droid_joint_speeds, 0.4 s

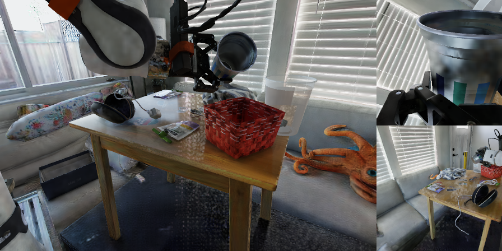R joints 7 -23 -12 -153 -148 139 34, 552 -102 166, 90 -41 -12, -29 -39 -88, 83. Camera 102 -429 226, 62 68 -39, 73 -68 -2

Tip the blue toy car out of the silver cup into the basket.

[0.11, -0.02, -0.14, -0.10, -0.21, -0.19, 0.77, 0.06]
